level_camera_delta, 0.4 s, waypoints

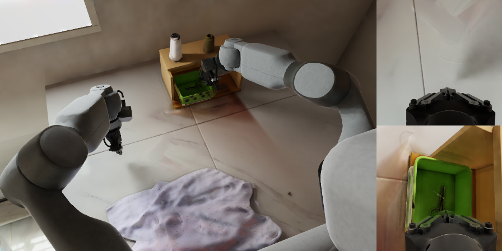R 43 906 821, -34 87 37, -33 -47 82, 3. L -243 920 494, 0 100 0, 23 0 -97, 3. Camera 961, 0 83 56, 100 0 0

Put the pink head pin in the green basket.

R499501500500500500498 L499499501500500501497
